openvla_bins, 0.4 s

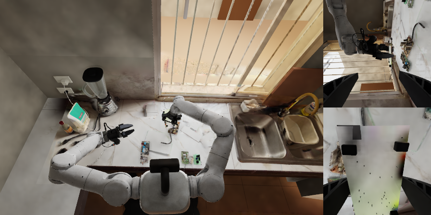R 53 91 1279, -24 45 86, -97 -3 -25, 73. L -202 142 1146, 94 -28 20, -2 53 85, 82. Camera 1229, 1 -55 -83

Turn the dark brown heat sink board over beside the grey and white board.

92 147 102 123 38 183 121 128 128 128 128 128 128 237
